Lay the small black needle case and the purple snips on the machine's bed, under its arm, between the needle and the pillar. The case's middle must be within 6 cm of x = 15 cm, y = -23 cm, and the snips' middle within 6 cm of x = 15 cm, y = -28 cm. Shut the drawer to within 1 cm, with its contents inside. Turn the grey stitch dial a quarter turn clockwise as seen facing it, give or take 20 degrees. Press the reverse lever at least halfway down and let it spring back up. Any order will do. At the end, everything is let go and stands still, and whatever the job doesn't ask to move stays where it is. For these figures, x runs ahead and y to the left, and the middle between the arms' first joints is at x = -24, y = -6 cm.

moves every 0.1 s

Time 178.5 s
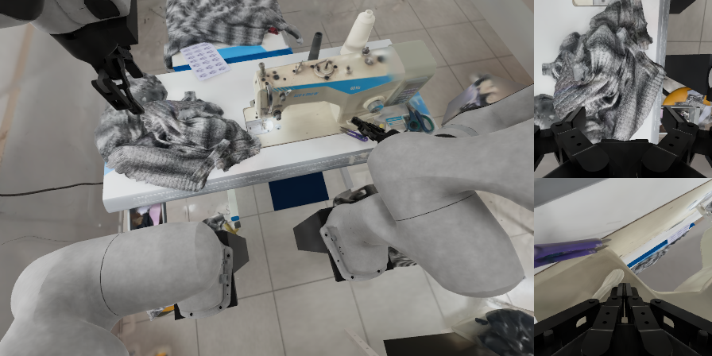C571 R574651353444530578424444467001e604514289 L434591327500600503520503402085e459508209

R507504507501503496499e501501502
R506503507501503497499
R505502505500503498499
R505502505500503499499
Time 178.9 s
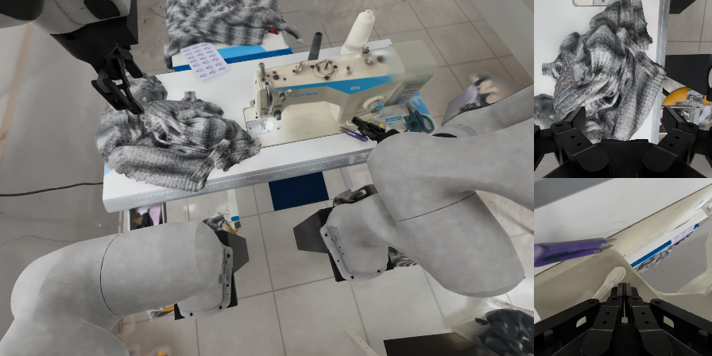C571 R575652354446531579422446468001e604515290 L434591327500600503520503402085e459508209

R504501504
R503500504
R503500504
R503500504
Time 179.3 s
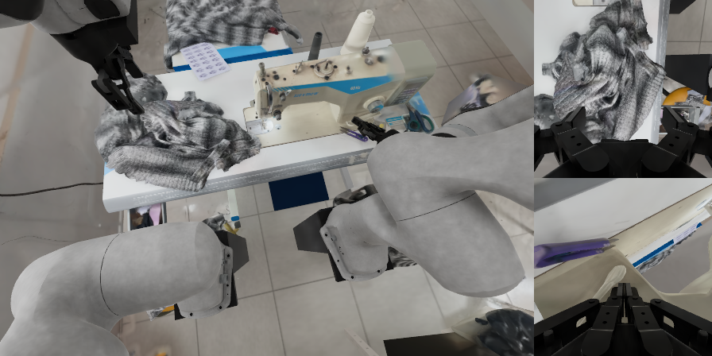C571 R576653354447531579422446469001e604515290 L434591327500600503520503402085e459508209

R502499503
R501499502
R501499502
R501499502
R499487497
